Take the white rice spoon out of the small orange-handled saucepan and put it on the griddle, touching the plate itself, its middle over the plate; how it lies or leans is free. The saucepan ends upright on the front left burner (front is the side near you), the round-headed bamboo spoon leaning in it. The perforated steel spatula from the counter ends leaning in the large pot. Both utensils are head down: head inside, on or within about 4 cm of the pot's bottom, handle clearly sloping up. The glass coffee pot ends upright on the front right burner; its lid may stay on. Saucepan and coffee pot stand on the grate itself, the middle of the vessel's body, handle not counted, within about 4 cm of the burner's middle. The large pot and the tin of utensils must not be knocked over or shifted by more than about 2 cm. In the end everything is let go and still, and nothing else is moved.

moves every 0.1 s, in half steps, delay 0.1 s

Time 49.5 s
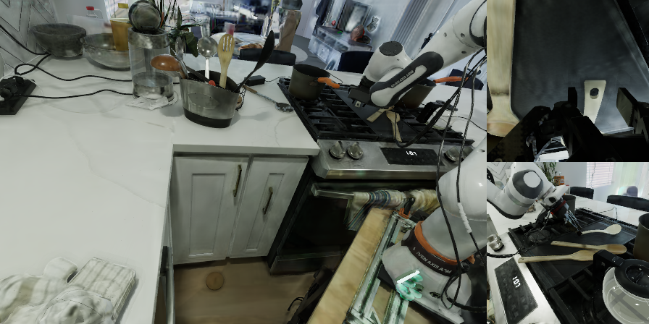C539 R653602512529580553412500547042e639496378

R503498501
R496470491
R490442485
R474424479495500503500
R459416476490500507500
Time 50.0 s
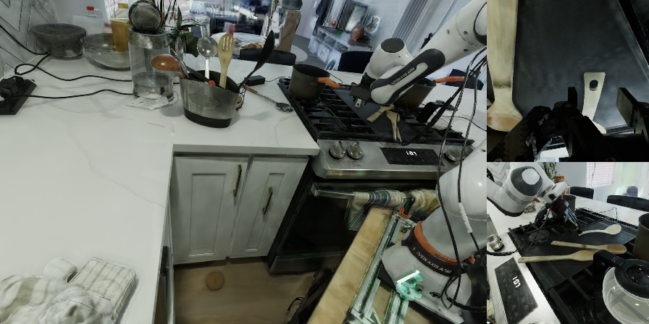C539 R653598512529580553412500547042e639495376

R441424476482498513500
R430434481479498517500
R427442492477498521500
R427446501477498521500
R428450509477498521500
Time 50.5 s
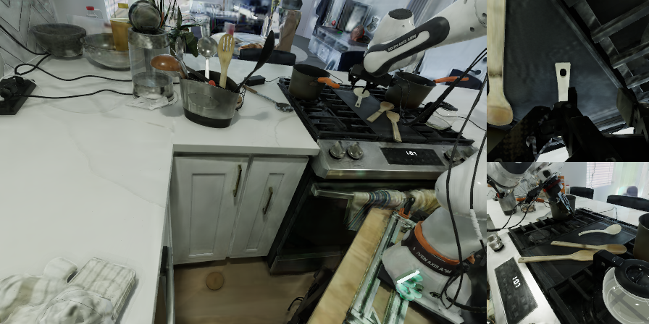C539 R640584507519589542412497547042e639491368

R428450513476500519500
R428450518474500520500
R427452523474502520500
R426460530474502520500
R428468536476502519500
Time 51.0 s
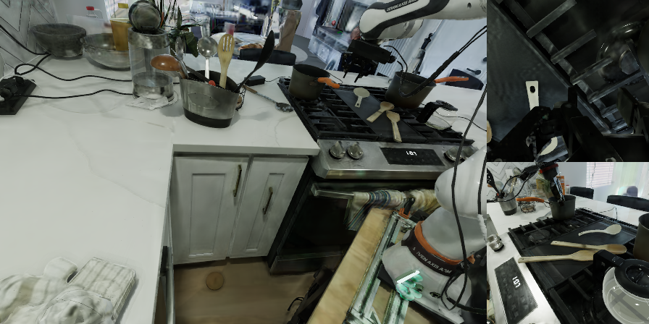C539 R622571503504597524412492546042e637491369

R450484538482502513500
R458490541486502512500
R463496538487504509500
R465496538487504509500
R469496536488504508500
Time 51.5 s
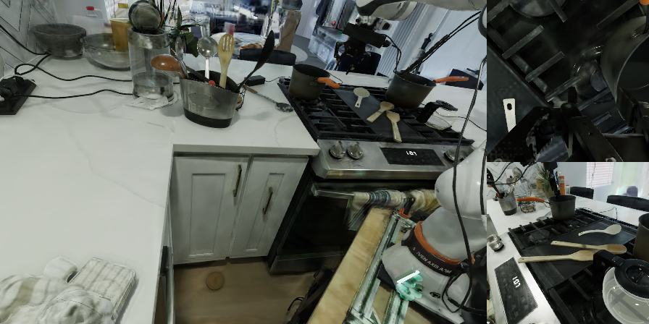C539 R612567504496599513412490546042e636495375

R482500536492506506500
R490510534495506503500
R495518534496506502500
R496524531496506502500
R495526530496506502500
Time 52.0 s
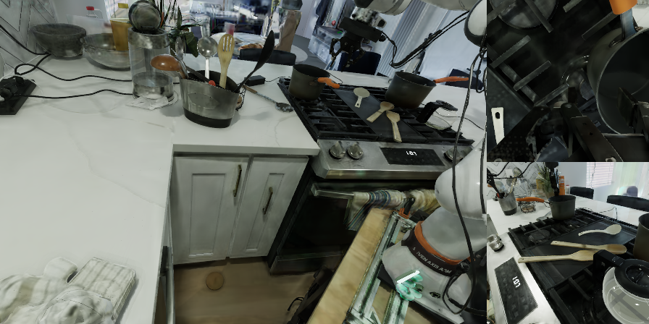C539 R607566505491599508412489546042e635498381

R495526530496506502500
R495524530496506502500
R498520528498506501500
R503516528499508498500
R506514526499508498500
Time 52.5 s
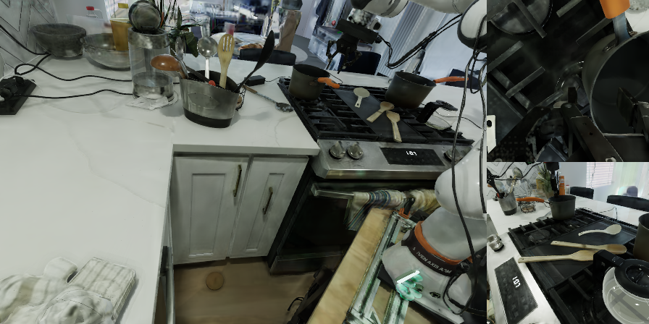C539 R605568505489599505412488546042e634499383

R508512525499508498500
R510512524501508497500
R510512524501508497500
R509512522501508497500
R509510518501508497500
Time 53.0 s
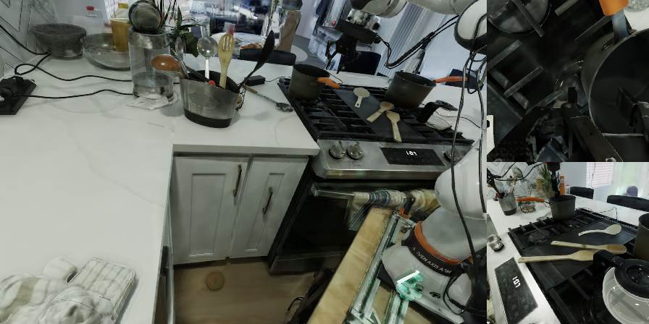C539 R605569507489599505412488547042e634500384

R506504513
R505500506
R503496501
R501496497
R501498497
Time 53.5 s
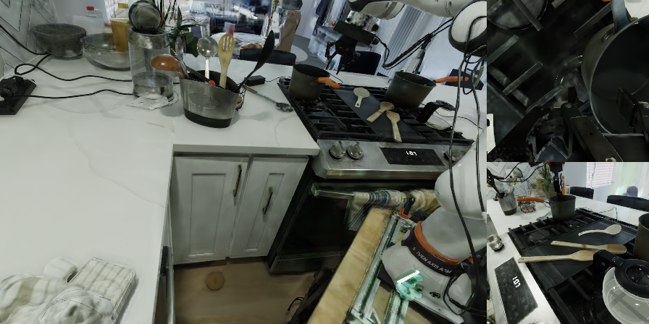C539 R605570509490599506414488549042e634502386

R500500496
R502500495
R503500496
R503500496
R503500496
R502500495
R500500496
R500500496
R500500496
R500500496
R500500496
R500500496
hold
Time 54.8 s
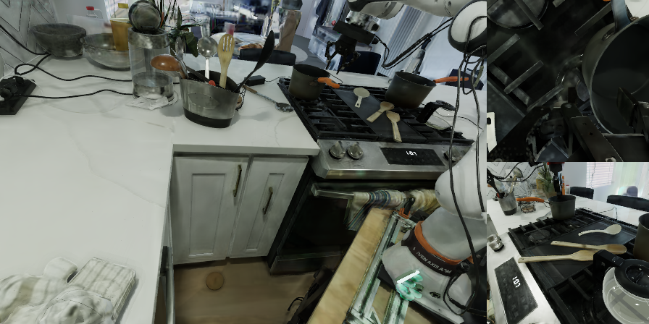C539 R605570509491599506414489549042e634502386

hold
hold
hold
hold
hold
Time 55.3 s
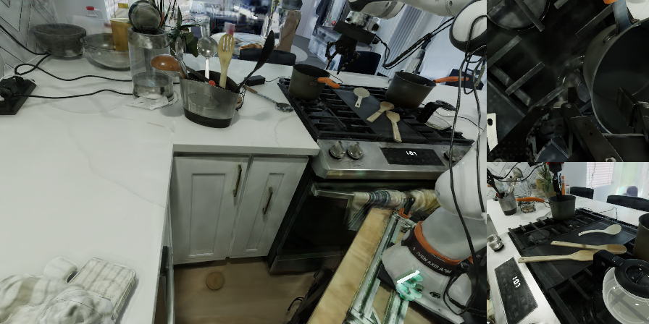C539 R606570508491599506414489549042e634501385

R497522499501504502500
R495544498501510502500
R494554501501510502500
R491556504501508502500
R490546507503506501500
R492540511
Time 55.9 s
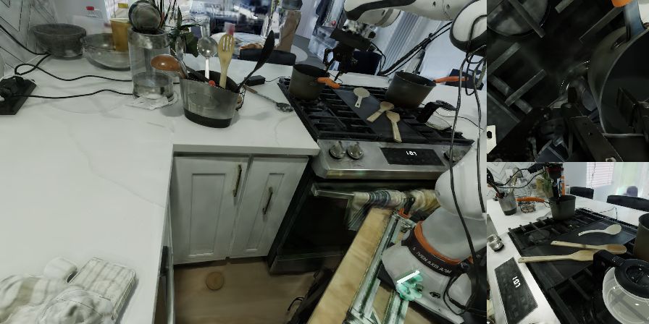C539 R605577507491600504415490552042e634501385

R493530513
R496522513
R496512513503504501460
R496508515503504501460
R496506515503502501461
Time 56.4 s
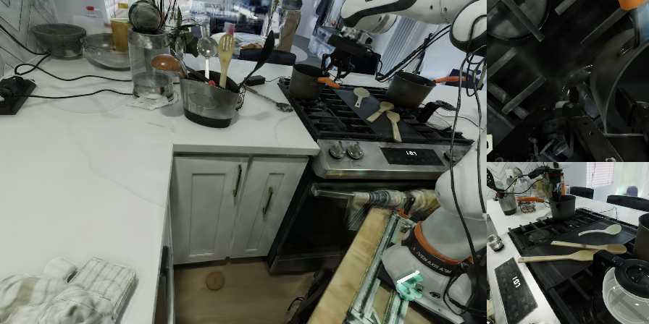C539 R605581507491600505415490552030e633501385

R496506515503502501470
R496506515503502501479
R498506514503504501488
R499506512
R499506507
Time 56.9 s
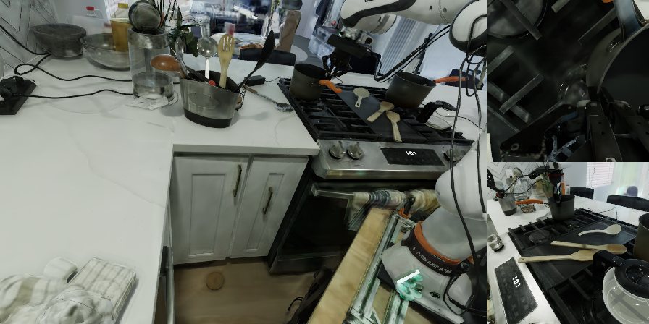C539 R604581507491599506416489553004e633501385

R499506507
R499506507
R499506507
R499506507
R499506507
R499502507
R499500507
R499480507
R499460507
R504456498501498502497
R506454490
R508454480
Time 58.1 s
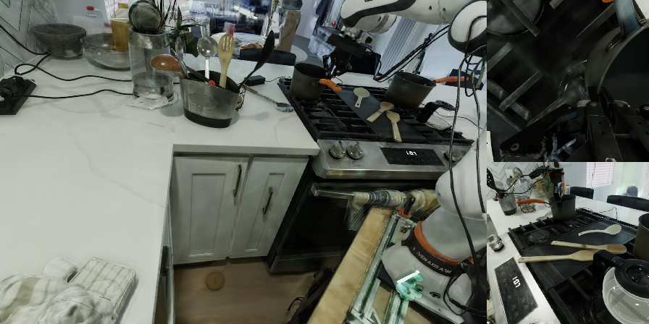C539 R605580509491599507416489554003e633502386

R508452476498494501497
R509450469498494501497
R510448466498492501497
R512448461498492501497
R510450462498492501497
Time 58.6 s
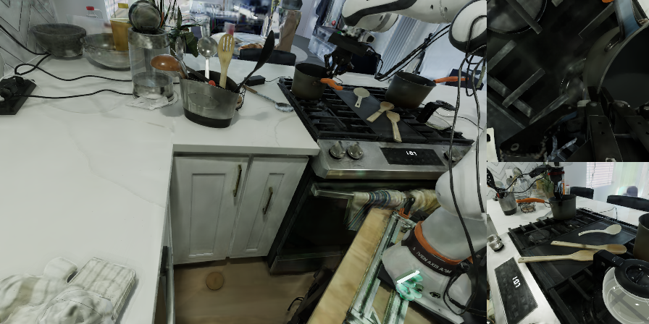C539 R606579509492599507417489554003e633501385

R508454462498492501497
R507456465498492501497
R506460468498492501497
R504460469498492501497
R505460470499492503497
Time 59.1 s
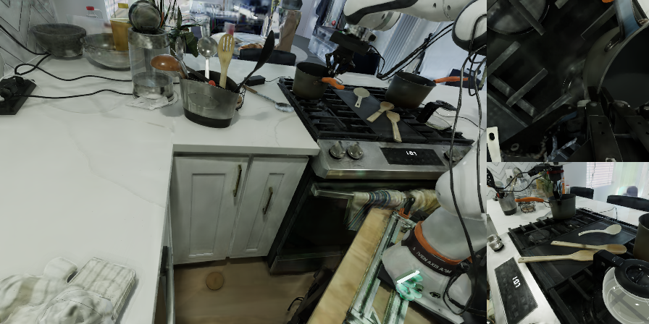C539 R607578507492599507416489554003e634500384

R504462473499492503497
R504472480
R500486487
R496500496
R492508502
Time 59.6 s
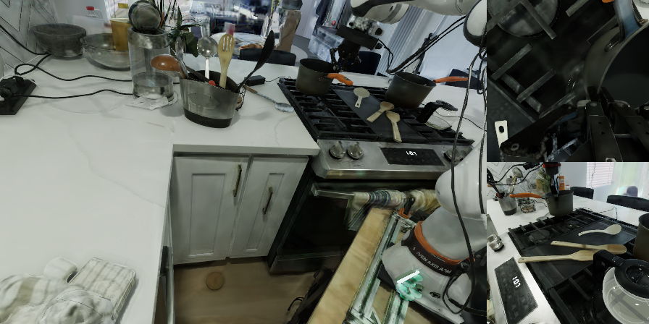C539 R608572503492599506414490551003e635497380

R492510506
R496506509
R497504513
R499502512
R499502512
R497500513
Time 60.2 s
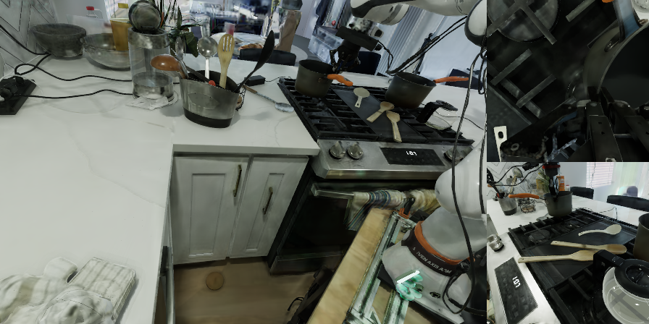C539 R607573502491599505414489551003e635497380

R497500513
R497498513
R498498510
R499498507
hold
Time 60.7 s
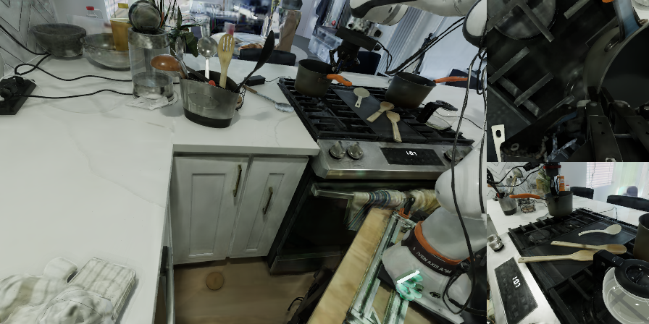C539 R607573504490599506414489551003e635498380

hold
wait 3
R516500474500498500497
R532500448500494500497
R546502423500490500497
R558500402500490500497
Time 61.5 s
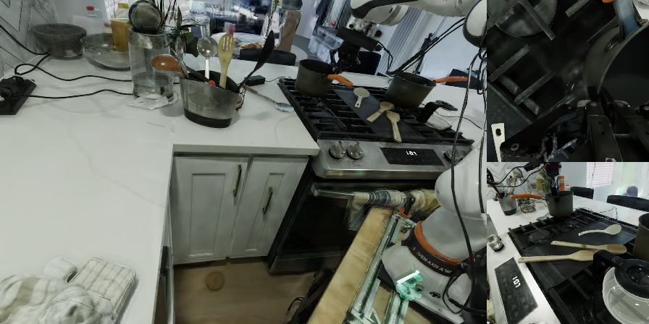C539 R610574502490599506413489549004e636496378

R561498389500488500497
R562498382500488500497
R560500378500488500497
R560502378502490499497
R558504379502490499497
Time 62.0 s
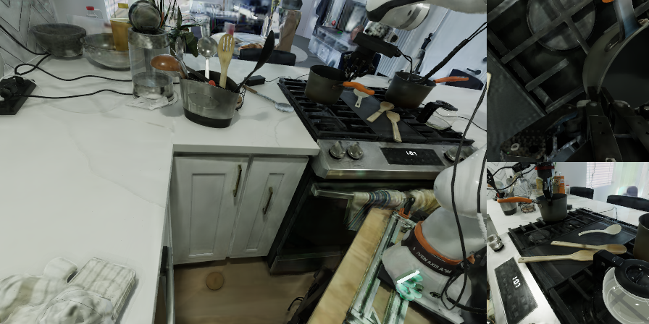C539 R620574488490599504410489542004e639490366

R557504382502488499497
R542504405503492501497
R538504414503492501497
R534506420503492501497
R534508425501492502497
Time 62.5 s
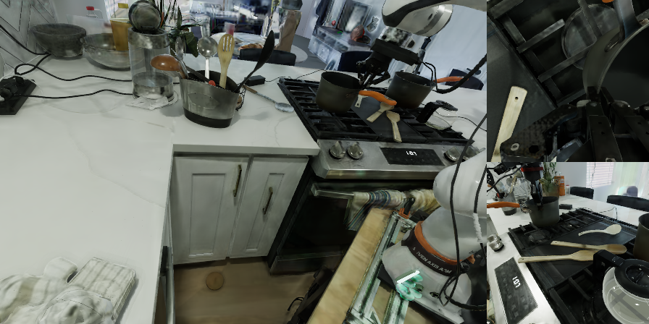C539 R627574475490599504408490537004e640486354

R528506439
R521514452
R512522462
R508526467
R509526469
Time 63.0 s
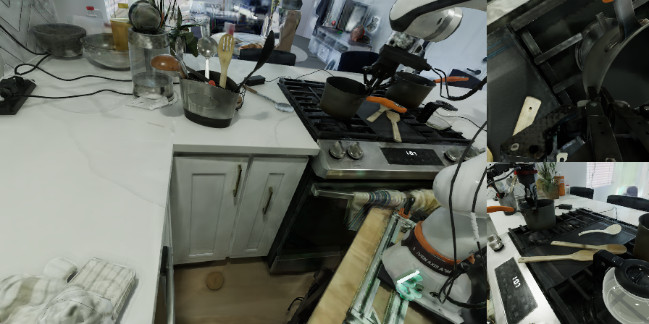C539 R631576469490599503407489535004e641485349

R508518471
R507514474
R506514477
R505516479
R505516479
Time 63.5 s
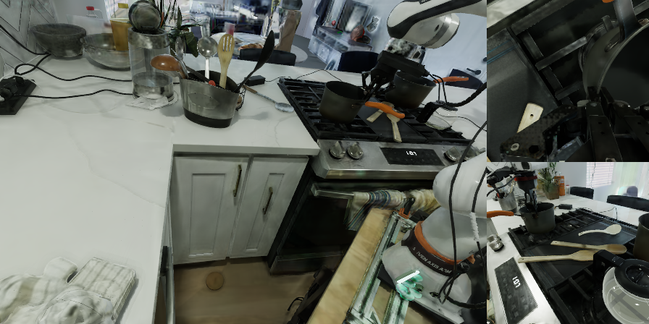C539 R631580468490599503407489535004e641485349

R505512479
R504512478
R504512478
R504512478
R504512478
R504512478
R504512478
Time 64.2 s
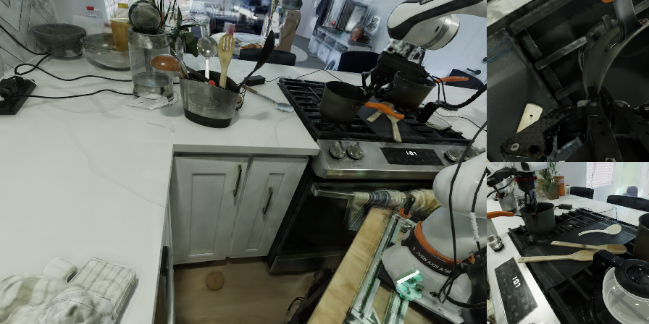C539 R631580468489599504407488535003e641485348

R504510480
R501510484
R500508491
R498508496
R497508499
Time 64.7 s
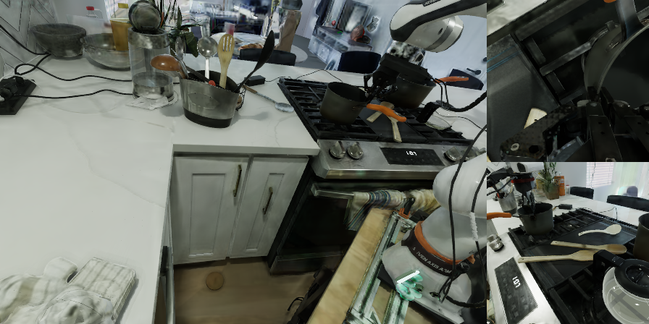C539 R632581465489599505407488535003e642484345

R498506501
R498506501
R498506501499498498537
R498506501499498498537
R498506501499500498534
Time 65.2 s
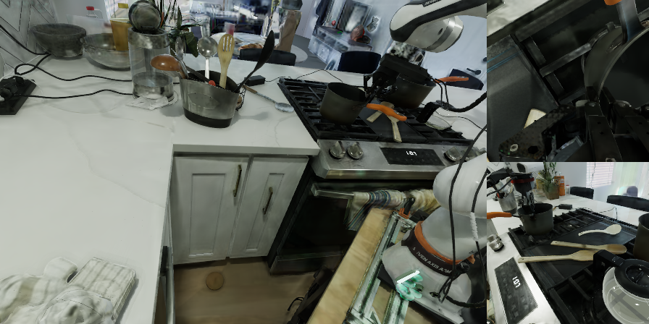C539 R632581465489599504407488534010e642484345

R504498507499500498525
R507494510502502499517
R508492512502502499509
R506492513
R504494509
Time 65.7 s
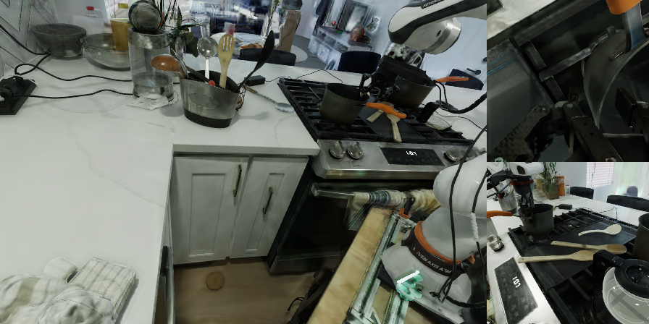C539 R632582464489599504407488534040e642484346

R504496507
R504500504
R504500503
hold
hold
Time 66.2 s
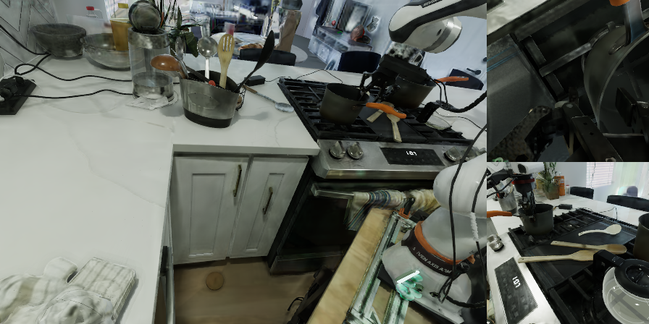C539 R632582465489599504407488534040e642484346

R499498498
R498496496
R502466495
R505438493
R523424502497504499500
R539420507496510497500
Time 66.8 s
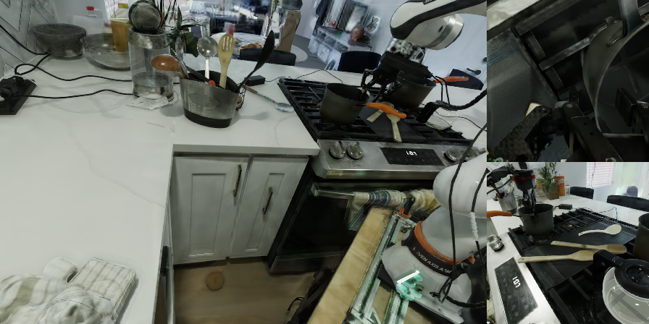C539 R633578467490599505407488534040e642484346

R557444521494516496500
R567468531492520497500
R570500541491522496500
R570524550491524496500
R564544553489522496506
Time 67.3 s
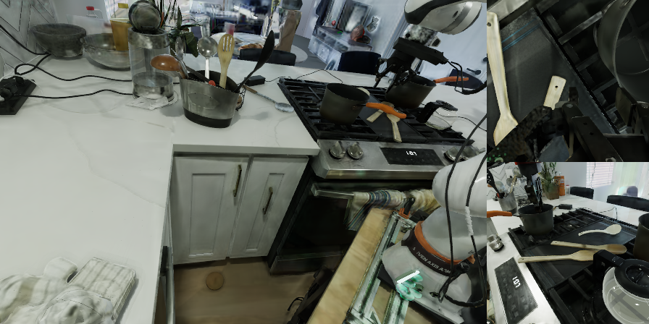C539 R646570473493600506411491544040e643485351

R560552553491522496506
R558556554493522495506
R555556555495522494500
R553558556496522493500
R553558556496522493500
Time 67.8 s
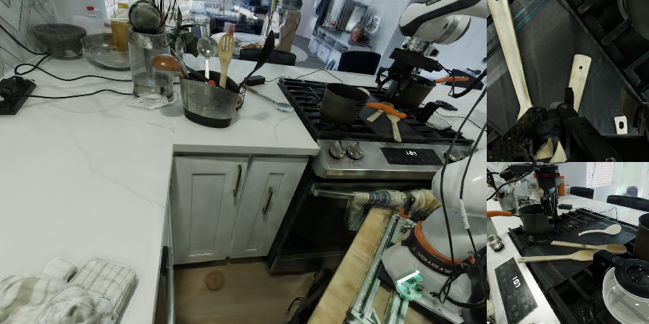C539 R657580481496600501417496555048e644488362

R538542544498516496500
R533538539498514496500
R530534537500514496500
R526532534500514496500
R521526528501510497500
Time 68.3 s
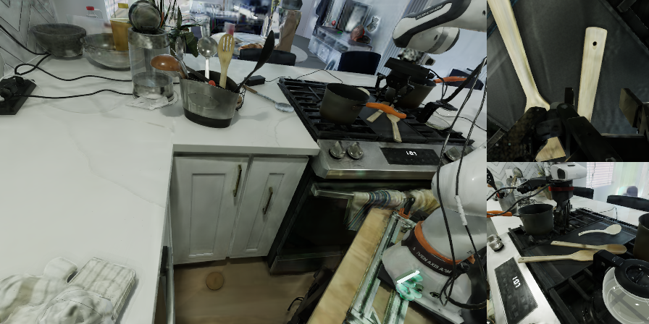C539 R664589488500600499422500563048e645492372

R513526521501508497500
R507524514
R503522510
R502520508
R501518506
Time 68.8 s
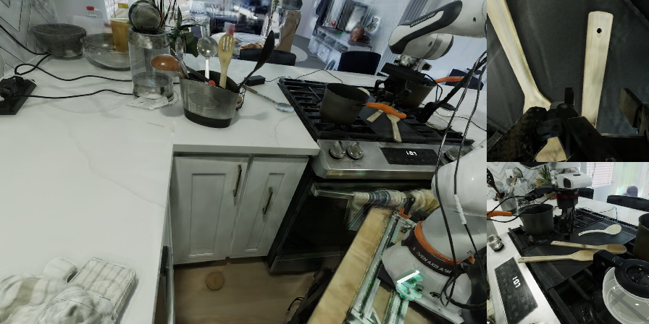C539 R667594490501600499424501565048e646495377

R503518505
R502518504
R502516504
R499512503
R498506501
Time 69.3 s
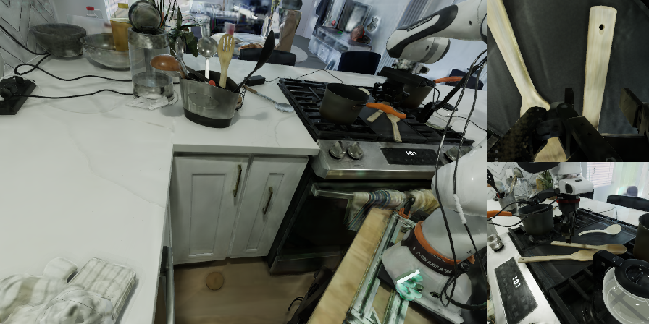C539 R667597491501600499424502565048e646496378

hold
hold
hold
R496506497503504501500
R494512496
R493518495501506502500
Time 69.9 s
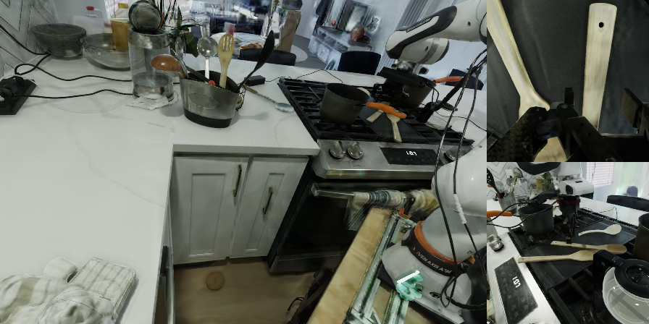C539 R668598492501600499425501566048e646496379

R492520493
R490520494
R488522495
R488520495501504502500
R488520495
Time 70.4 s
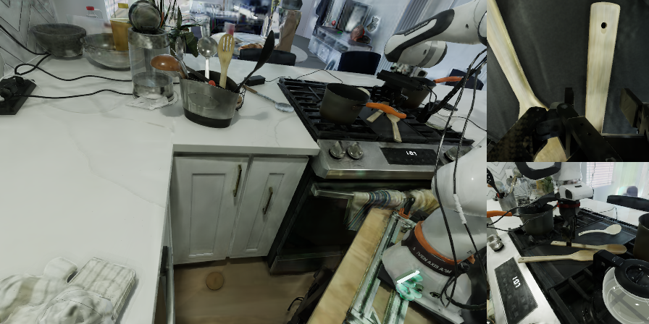C539 R668601491501600499426502567048e646497379

R487522496
R487516496
R487518496
R487518497
R487516497
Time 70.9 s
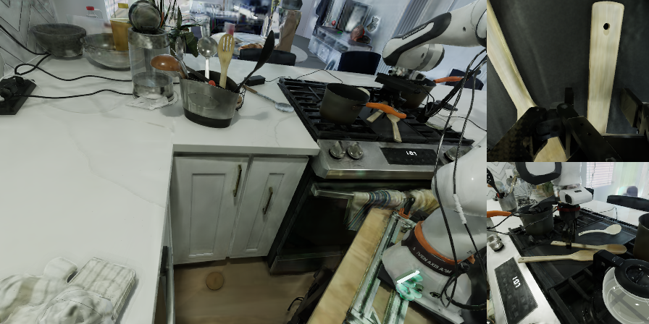C539 R668604491502600499426502568048e646497380

R487518497
R487520496
R487516496
R500500500500500500500
hold
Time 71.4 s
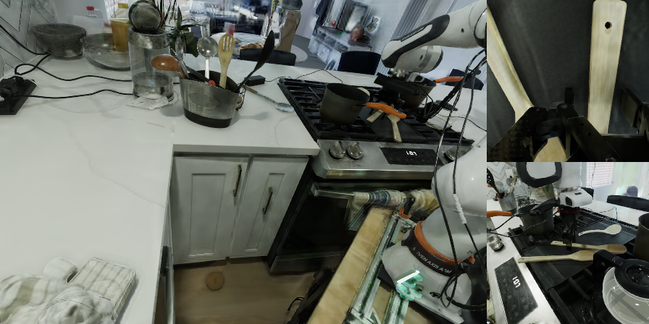C539 R668605492502600499426502568048e646497381

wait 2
R498498501
hold
R497498499500500500460
R497498499500500500460
R497498499500500500460
R498500496498500501464
R500502496498500501473
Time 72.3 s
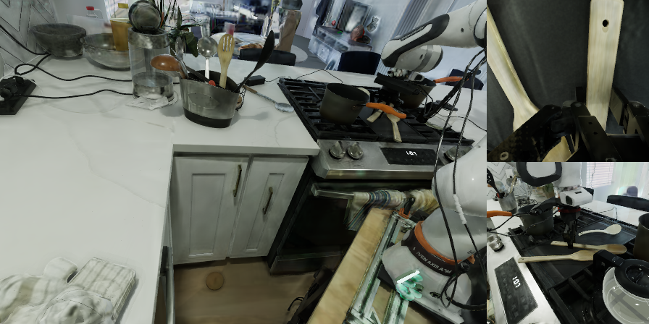C539 R668604492502600500426502568023e645497381

R500502496498500501477
R500502496498500501477
R500502496498500501477
R497502495
R497502495
R497502495
R497502495
R497498495
R497492495
R497484495
R498474496
R499474498
R498476501
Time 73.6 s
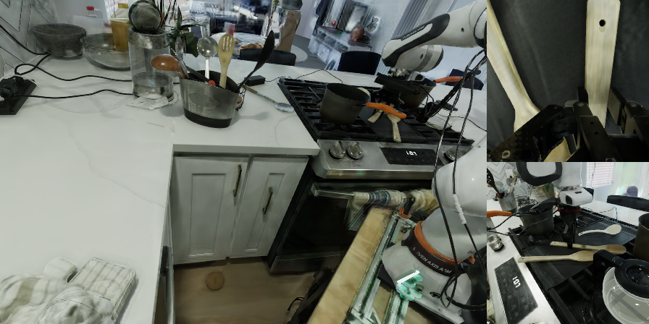C539 R668604491502600498426503568023e645497381

R498476505
R498476505
R498476505
R499476507
R498480505
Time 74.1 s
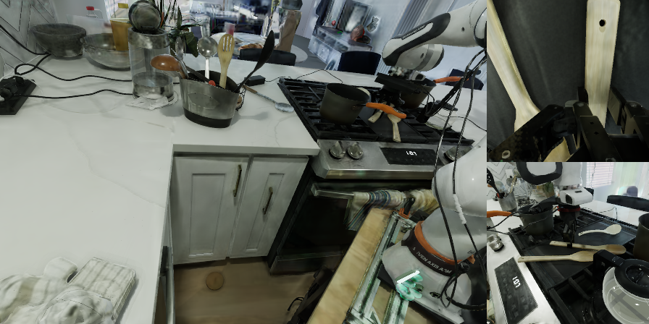C539 R668603491502600498426503568023e645497380

R499486503
R498494501
hold
hold
R500504500
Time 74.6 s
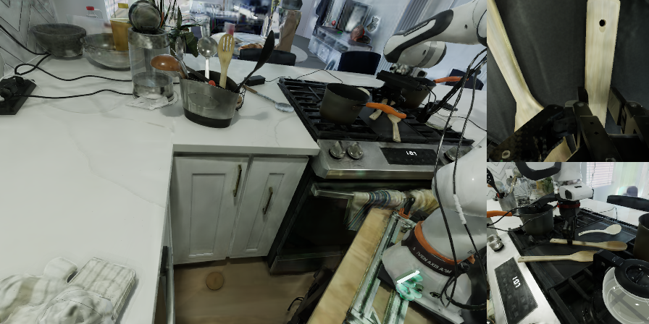C539 R668601491502600499426502568023e645496379

R502504499
R502504499
R502504499
R502504499
R502504499
R502504499
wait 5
R501496502
R501492502
R501464502
R501436502
R493410495502506504490
R487394487503512505490
R477390476504520509490
R469392469505526511490
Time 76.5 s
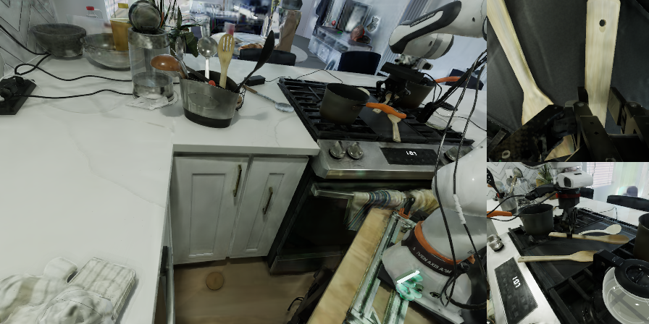C539 R668591491501600500428501569023e645495376

R461398466507532514490
R455402464505534515490
R451408464506538517490
R446412464507540519490
R438416471507544519490
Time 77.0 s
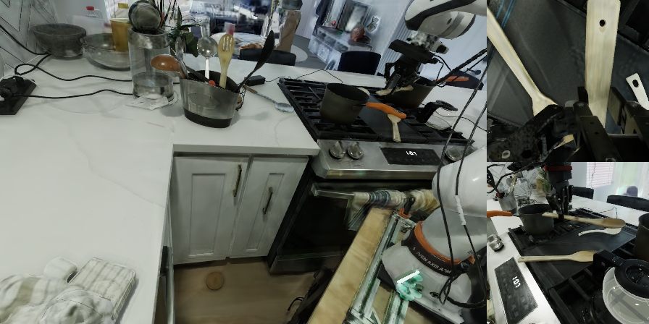C539 R662573488494600504443493582023e645490366

R434418475506546521490
R426422481506548521490
R422428488507550523490
R417434495505550524490
R412438499506550526490
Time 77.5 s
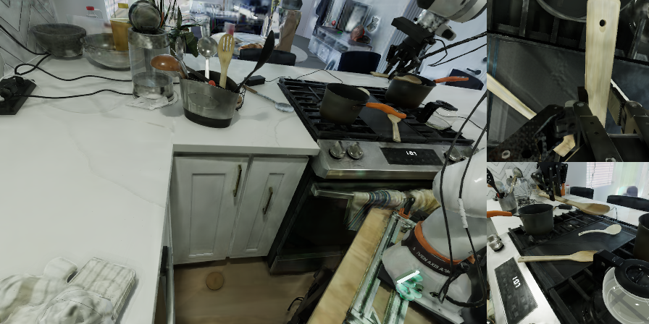C539 R649557487483598513473482595023e644487358

R410444503506550526490
R409446505506550526490
R409448510506550526490
R408450513506550526490
R409452514507550528490
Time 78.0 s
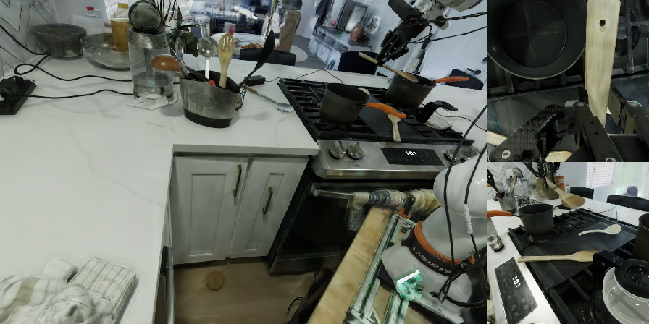C539 R635548488475595520501479598023e643486353

R407454515505550529490
R408456513504552531490
R408456513504552531490
R410462512504550534490
R411466511504550536490
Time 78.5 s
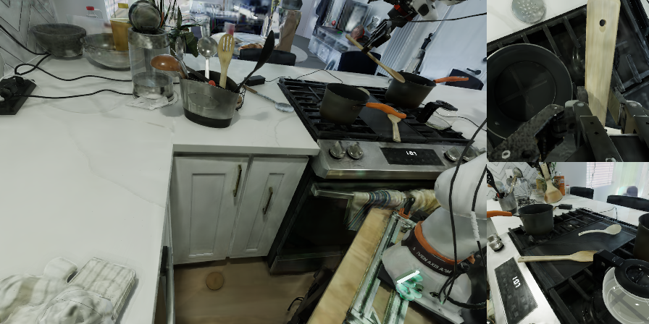C539 R618540492467589530533481592023e641485350

R417476508504550538490
R423484507502548539490
R430496504500548540490
R434506502500546540490
R446532500500540536490
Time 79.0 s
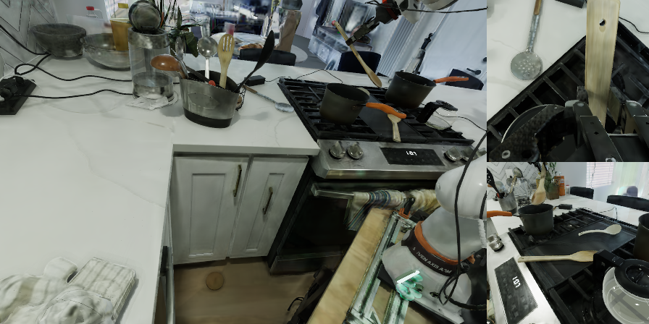C539 R602537495457580542563493577023e640485347

R456556497500532531490
R475576495501522520490
R490586494502516513490
R498584496503510505490
R500576500504506503490
